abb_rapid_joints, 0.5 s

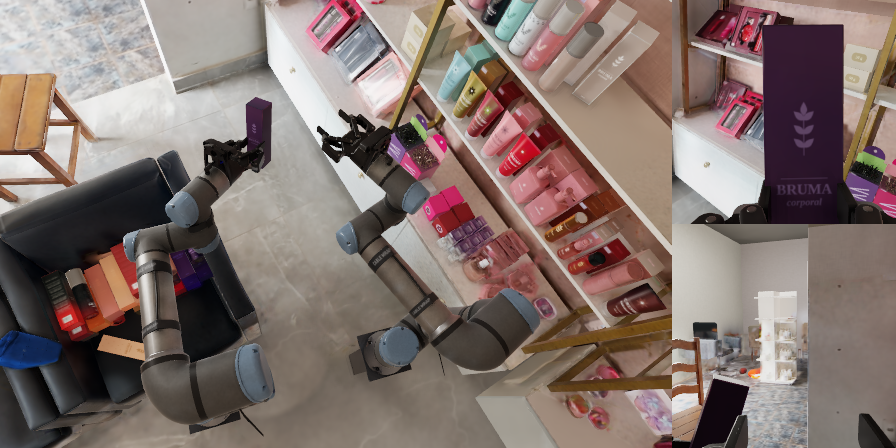R joints -67 -79 -107 5 97 0, 568 -176 642, 87 50 0, 50 -87 0, 76. L joints -87 -90 -102 -9 44 5, 614 15 523, 69 -68 -26, -66 -73 17, 45. Camera -45 82 1520, 34 -21 -92, -26 -96 12
T_ROB_R: MoveAbsJ [-67.3,-78.8,-106.7,5.3,97.0,-0.3], vmax, fine, tool0;
T_ROB_R: g_MoveTo 76.4;
T_ROB_L: MoveAbsJ [-86.8,-90.4,-102.4,-9.2,44.0,5.5], vmax, fine, tool0;
T_ROB_L: g_MoveTo 45.2;

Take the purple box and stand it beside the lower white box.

T_ROB_R: MoveAbsJ [-67.4,-82.5,-105.8,8.1,103.0,-0.3], vmax, fine, tool0;
T_ROB_R: g_MoveTo 75.9;
T_ROB_L: MoveAbsJ [-92.9,-107.2,-86.7,18.6,37.4,-4.1], vmax, fine, tool0;
T_ROB_L: g_MoveTo 5.5;
